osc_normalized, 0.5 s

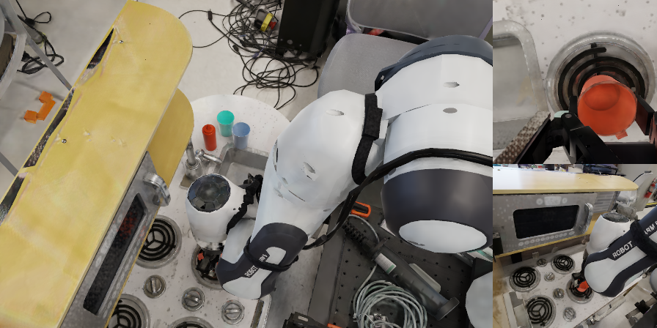R 557 44 121, 0 0 -100, 8 100 0, 58. Camera 397 305 1090, 16 -46 -88, -94 -34 0

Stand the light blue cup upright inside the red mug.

[-0.008, -0.008, 0.000, -0.003, 0.005, -0.001, -0.83]
